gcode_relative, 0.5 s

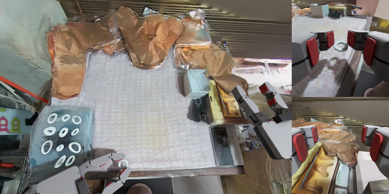R 544 -459 148, 98 11 -19, 11 -99 -3, 106. L 279 50 55, 40 -86 -32, -91 -41 -4, 31. Camera 329 0 623, 36 -6 -93, -4 -100 5

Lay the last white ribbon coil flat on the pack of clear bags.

T1 G91 G1 X0.0 Y0.0 Z0.0 A0.0 B0.0 C0.0 S105.8
T2 G91 G1 X-0.2 Y-0.2 Z7.9 A0.0 B0.0 C0.0 S29.9
